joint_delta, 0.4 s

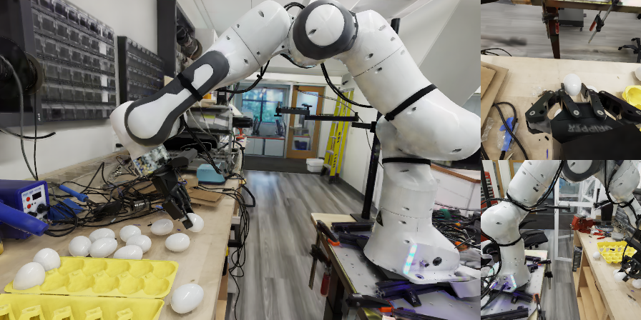R joints 1 40 -4 -92 -1 102 -6, 546 -37 59, -51 -4 -86, -6 100 -1, 44. Camera 391 575 366, 4 -98 -20, -100 -5 6

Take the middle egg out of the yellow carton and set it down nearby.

R494507499477494539481460
